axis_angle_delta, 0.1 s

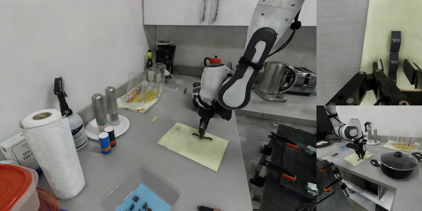R 468 45 18, 0 0 -100, -23 97 0, 38. Camera 259 645 495, 56 -69 -47, -77 -63 1

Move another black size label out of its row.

position: -0.1 0.0 -0.2; rotation: 0.29 0.06 0.95 0.3; gripper: 3.8
